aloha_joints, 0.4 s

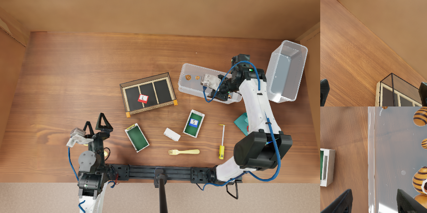R joints -3 113 93 -67 -19 -80, 389 -224 125, 7 33 -94, 97 -24 -1, 43. L joints -3 0 5 -16 -17 -39, 228 286 175, 95 25 -19, 31 -76 58, 94. Camera 156 9 862, 20 0 -98, 4 -100 0
[-0.060, -0.008, 0.091, -0.274, -0.297, -0.684, 1.00, -0.061, 1.972, 1.628, -1.172, -0.337, -1.398, 0.46]

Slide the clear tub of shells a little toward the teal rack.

[-0.060, -0.008, 0.091, -0.274, -0.297, -0.684, 1.00, -0.061, 1.983, 1.565, -1.107, -0.336, -1.398, 0.38]
